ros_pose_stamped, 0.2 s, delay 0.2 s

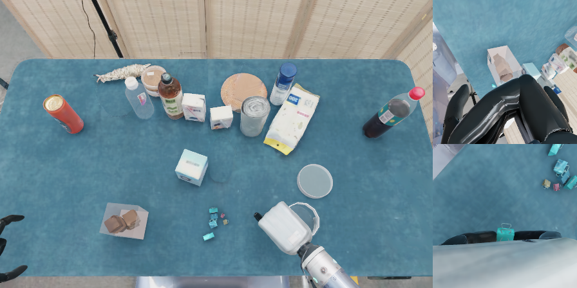R 315 -142 81, 3 19 -98, 66 74 16, 19, tips -9 99 108, -24 118 137, -27 79 86, -39 82 70, -56 79 65. L 243 406 205, 37 -54 -76, 91 5 41, 96, tips 14 75 133, 26 159 137, 30 80 88, 41 83 68, 58 79 64. Camera 235 -11 846, 36 2 -93, 4 -100 0
right_pose: {position: {x: 0.3154, y: -0.1425, z: 0.0811}, orientation: {x: -0.351, y: -0.931, z: -0.094, w: 0.019}}
right_gripper: {position: 0.0186}
right_thumb: {thumb_x: -0.0092, thumb_y: 0.0993, thumb_z: 0.1078}
right_index: {index_x: -0.0242, index_y: 0.1183, index_z: 0.1367}
right_middle: {middle_x: -0.0268, middle_y: 0.0788, middle_z: 0.0864}
right_ring: {ring_x: -0.0393, ring_y: 0.0820, ring_z: 0.0703}
right_little: {little_x: -0.0560, little_y: 0.0788, little_z: 0.0648}
left_pose: {position: {x: 0.2431, y: 0.4056, z: 0.2050}, orientation: {x: 0.689, y: 0.636, z: -0.050, w: 0.345}}
left_gripper: {position: 0.0959}
left_thumb: {thumb_x: 0.0137, thumb_y: 0.0751, thumb_z: 0.1333}
left_index: {index_x: 0.0260, index_y: 0.1588, index_z: 0.1375}
left_middle: {middle_x: 0.0303, middle_y: 0.0797, middle_z: 0.0878}
left_ring: {ring_x: 0.0408, ring_y: 0.0827, ring_z: 0.0683}
left_little: {little_x: 0.0575, little_y: 0.0788, little_z: 0.0643}

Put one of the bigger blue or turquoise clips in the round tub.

right_pose: {position: {x: 0.3310, y: -0.1868, z: 0.0843}, orientation: {x: -0.356, y: -0.927, z: -0.116, w: 0.002}}
right_gripper: {position: 0.0000}
right_thumb: {thumb_x: -0.0092, thumb_y: 0.0992, thumb_z: 0.1079}
right_ring: {ring_x: -0.0392, ring_y: 0.0821, ring_z: 0.0703}
right_little: {little_x: -0.0559, little_y: 0.0788, little_z: 0.0648}
left_pose: {position: {x: 0.2431, y: 0.4056, z: 0.2050}, orientation: {x: 0.688, y: 0.636, z: -0.050, w: 0.345}}
left_gripper: {position: 0.1008}
left_thumb: {thumb_x: 0.0137, thumb_y: 0.0755, thumb_z: 0.1331}
left_index: {index_x: 0.0260, index_y: 0.1585, index_z: 0.1376}
